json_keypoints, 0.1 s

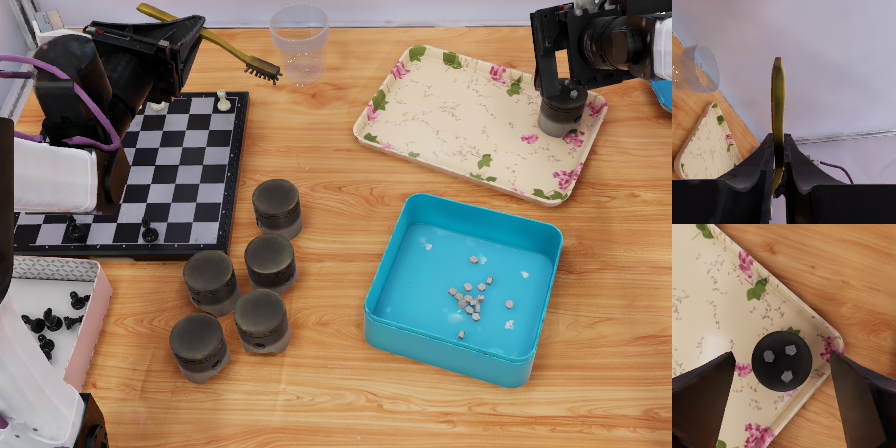R 539 -207 92, 75 23 -62, 30 -95 1, 78. L 461 241 226, 98 -19 2, -5 -15 99, 7. Camera -245 9 765, 62 8 -78, 6 -100 -5
{"right": {"points": [448.9, -234.9, 166.2, 524.7, -160.5, 92.0, 554.0, -253.8, 92.8]}, "left": {"points": [342.8, 263.6, 223.3, 459.9, 238.6, 239.0, 461.2, 242.7, 212.5]}}

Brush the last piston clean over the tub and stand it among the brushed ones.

{"right": {"points": [446.5, -236.3, 127.0, 522.8, -164.0, 53.2, 550.7, -251.1, 53.5]}, "left": {"points": [342.8, 263.6, 223.3, 460.1, 239.2, 235.6, 461.1, 242.2, 215.9]}}
